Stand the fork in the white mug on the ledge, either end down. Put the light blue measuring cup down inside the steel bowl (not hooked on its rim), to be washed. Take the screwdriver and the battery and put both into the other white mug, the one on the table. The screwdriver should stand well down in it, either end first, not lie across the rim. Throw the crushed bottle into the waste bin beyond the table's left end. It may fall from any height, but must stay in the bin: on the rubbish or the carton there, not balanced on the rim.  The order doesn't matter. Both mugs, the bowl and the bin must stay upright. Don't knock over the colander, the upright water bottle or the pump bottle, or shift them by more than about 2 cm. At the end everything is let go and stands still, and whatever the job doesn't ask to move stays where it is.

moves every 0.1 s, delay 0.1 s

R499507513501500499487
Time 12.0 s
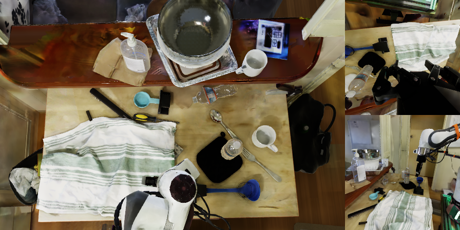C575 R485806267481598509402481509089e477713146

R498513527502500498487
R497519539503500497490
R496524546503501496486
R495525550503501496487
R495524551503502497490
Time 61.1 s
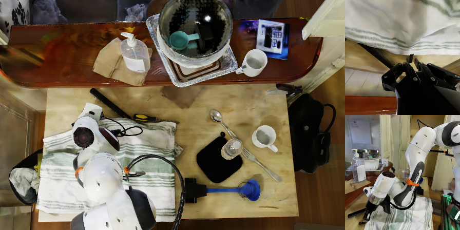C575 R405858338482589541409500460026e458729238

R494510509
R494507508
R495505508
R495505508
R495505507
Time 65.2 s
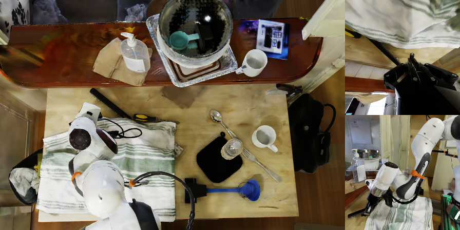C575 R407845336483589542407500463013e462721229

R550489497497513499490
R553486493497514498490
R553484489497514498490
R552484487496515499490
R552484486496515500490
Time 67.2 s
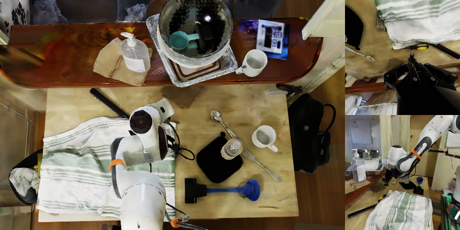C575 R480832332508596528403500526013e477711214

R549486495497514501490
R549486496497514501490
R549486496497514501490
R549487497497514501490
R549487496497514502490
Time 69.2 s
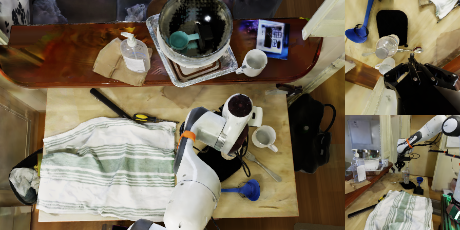C575 R552823322508599507440499580013e492715220

R553507495497518502490
R553508495497518502490
R553509494497518502490
R552509494497518502490
R547509494498517501490
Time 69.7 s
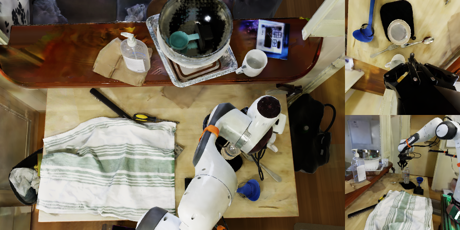C575 R569825318504600503456499590013e498720225

R540508496498514501490
R533507497498512501490
R528506498498511500490
R524505498498510500490
R521505498498509500490
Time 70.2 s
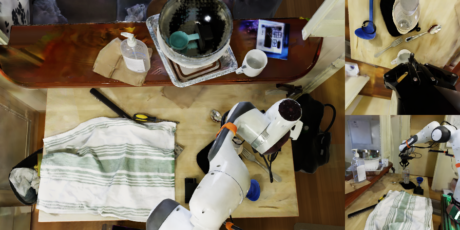C575 R581828316501600502467499595013e504724229

R519504498498509500490
R518503498498508499490
R517503498498508499490
R517503497498507499490
R516503497498507499490
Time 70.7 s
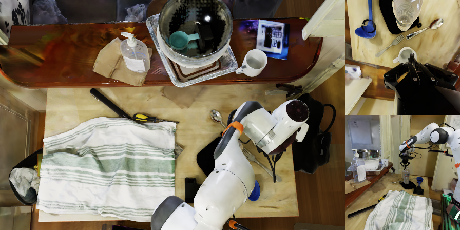C575 R585829315499600501472499596013e506727231

R514503498498506499490
R511502499498506499490
R508502499498505499490
R507501499499505499490
R507501499499505498490
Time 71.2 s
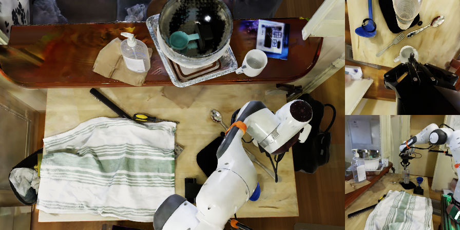C575 R587830314499600501474499597013e508728231

R507501499499504498490e498504506
R506501499499503498490
R504501500
hold
hold
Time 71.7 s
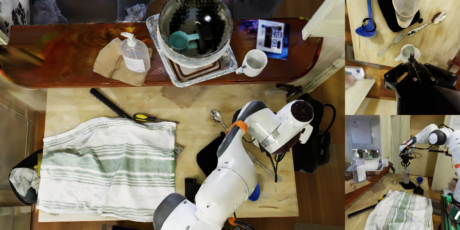C575 R589830314500600500478500597013e507729232

hold
hold
hold
hold
hold
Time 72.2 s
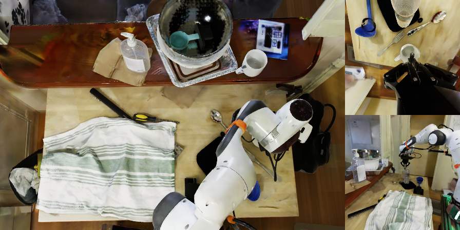C575 R589830314501600500478501598013e507729233

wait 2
R498515499
R498526499
R498529499
R499531500
R500529501
R500525501
R500520501
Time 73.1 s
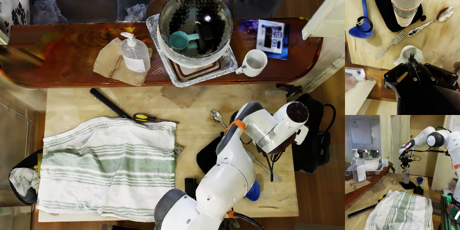C575 R589839314500600498479502598013e508732235

R499516501
R499514501
R498513502
R498513502
R498510502
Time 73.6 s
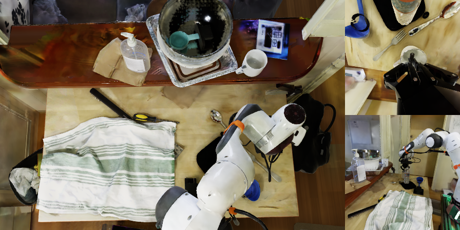C575 R589844314500600498480502598013e508734237

R499511501
R499511501
R499509501
R499507501
R499505501502498500514
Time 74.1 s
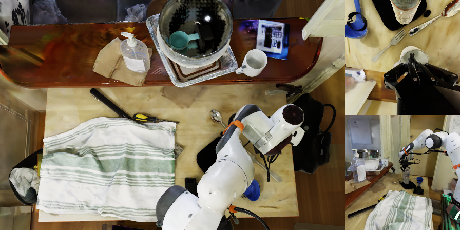C575 R589847314500600498480502598013e509735238

R498503501502498500510
R498502501502498501510
hold
hold
R500498498
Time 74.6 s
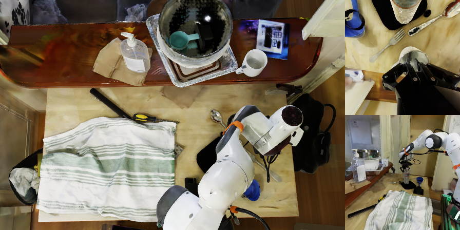C575 R589849314500600499478501598023e509735238

R499498499
R498498499
R498498499
R498498499
R499498499
R499498499
hold
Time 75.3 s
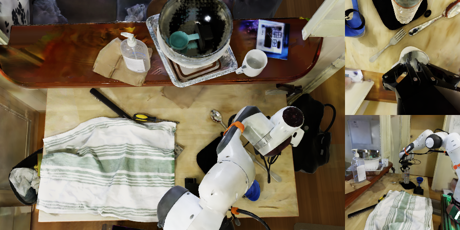C575 R589848314500600500478500598023e510735237

hold
hold
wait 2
R500478500
R500456500
R501439493499504502500
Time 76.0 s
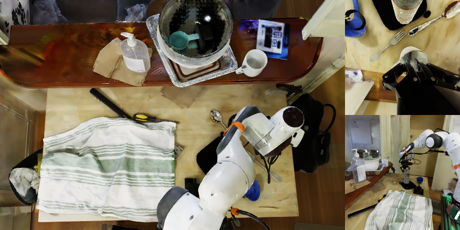C575 R589846314500600501478499598023e509734236

R502429484497508503500
R506448471496516506500
R508470462496522508500
R509493458496525510505
R508507458497527512505
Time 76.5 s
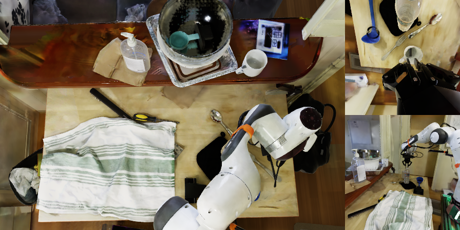C575 R589827307493600501491498600024e508726229

R506514461498528513500
R504514463499528513500
R503516466500528512500
R503517468500529512500
R501520471501529512500
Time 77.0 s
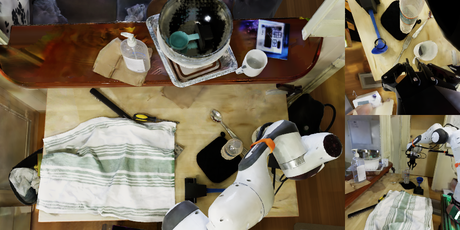C575 R592832293479597507523498597029e512726225

R500520474502527511500
R500516482501521509500
R501515487501518507500
R502513491501516505500
R503513494501514504500
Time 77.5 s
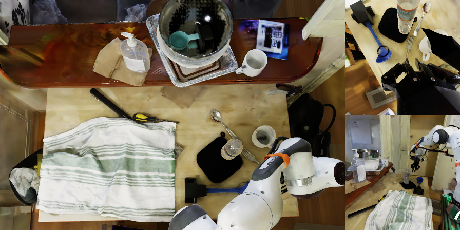C575 R592839285469593518547499588029e515726222

R505513494500513503500
R505512495500511502500
R506510496499510502500
R506510497499509502500
R506510497499509502500
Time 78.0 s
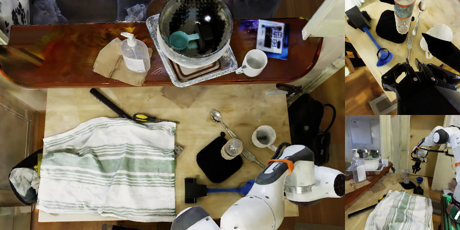C575 R591842282467591524557499582029e516726222

R507511497500509501500
R507510498499508501500
R507508499499506500500
R507505501498504500500
R507504502498504500500
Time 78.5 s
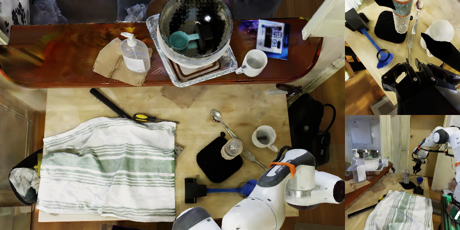C575 R591844281467590527561499579029e517726221

R507504502498504500500
R507504502498503500500
R506504502498503500500
R506504502
R505503502
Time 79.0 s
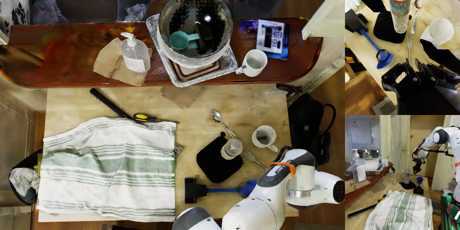C575 R592845281467591527563500577029e517726221

R504502502
R503501501
hold
hold
R499498499
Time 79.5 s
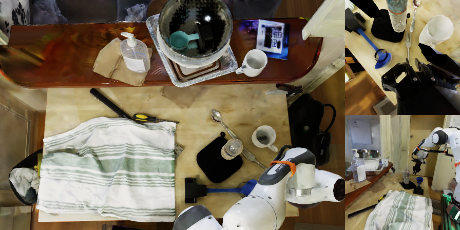C575 R593846282468591526564500577029e518727222

R499498498
R498499499
R498499499
R498499499
R497499499
R497499499
R492512504
R487525508
R484534510
R485540511
